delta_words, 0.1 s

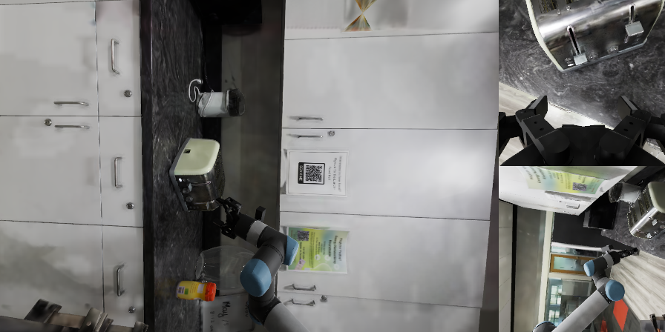R 634 176 -356, 44 88 19, 14 14 -98, 85. Camera 394, 96 9 -28, 9 -100 0

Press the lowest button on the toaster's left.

R right 18 down 49 away 10 ccw 5 tipright 9
